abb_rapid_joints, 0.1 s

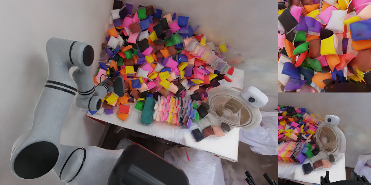R joints -20 100 -23 -100 -91 -106 118, 230 -430 208, 75 28 -60, 37 -93 3, 64. L joints -82 -75 44 -120 -2 73 -281, 391 342 101, 71 22 -67, -57 -36 -73, 10. Camera 130 37 796, 31 17 -94, 47 -88 -1
T_ROB_R: MoveAbsJ [-19.7,100.1,-23.1,-99.8,-91.1,-106.0,118.2], vmax, fine, tool0;
T_ROB_R: g_MoveTo 64.2;
T_ROB_L: MoveAbsJ [-82.3,-75.1,43.7,-119.7,-1.8,72.7,-281.1], vmax, fine, tool0;
T_ROB_L: g_MoveTo 9.7;

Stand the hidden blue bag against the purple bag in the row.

T_ROB_L: MoveAbsJ [-83.3,-74.3,43.9,-124.8,-2.5,76.4,-281.1], vmax, fine, tool0;
T_ROB_L: g_MoveTo 0.0;
